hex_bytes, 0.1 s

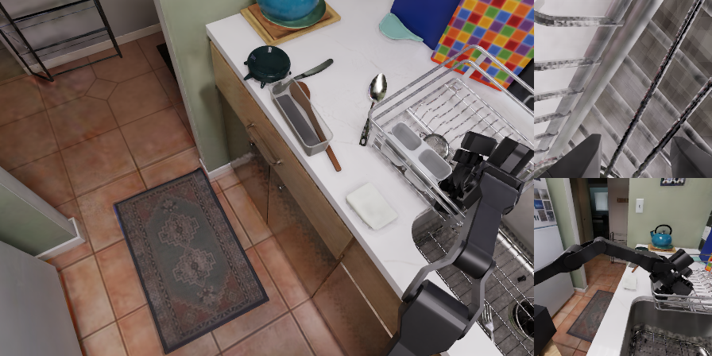R 454 702 427, 16 69 71, -28 72 -64, 28. Camera 982, 1 87 49, 100 -1 0

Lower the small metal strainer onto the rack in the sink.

8038038087FD81D827AA0
